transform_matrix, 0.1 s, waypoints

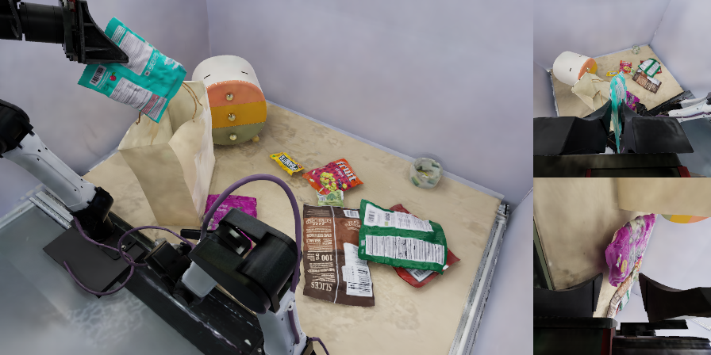R 144 6 50, 78 40 -48, 43 21 88, 72. L 156 203 504, 85 -42 -31, -41 -90 11, 15. Camera -184 -364 819, 56 39 -73, 58 -82 0
right matrix: -0.452 0.434 0.779 0.144 0.892 0.212 0.399 0.006 0.008 0.875 -0.483 0.050; gripper: 0.072
left matrix: 0.329 -0.412 0.849 0.156 -0.037 -0.904 -0.425 0.203 0.944 0.109 -0.313 0.504; gripper: 0.015

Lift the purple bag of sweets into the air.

right matrix: -0.496 0.414 0.763 0.159 0.868 0.242 0.433 0.020 -0.005 0.877 -0.480 0.044
left matrix: 0.364 -0.319 0.875 0.158 -0.045 -0.944 -0.326 0.216 0.930 0.079 -0.359 0.469; gripper: 0.000
